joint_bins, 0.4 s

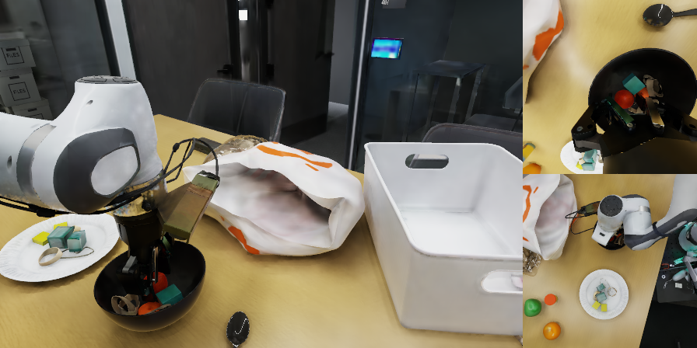R joints 26 -10 -27 -151 -6 146 -99, 432 -2 29, 3 3 -100, -98 -21 -4, 54. Camera 109 -335 447, 82 34 -45, 37 -93 -3

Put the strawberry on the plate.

129 129 127 128 128 129 128 162
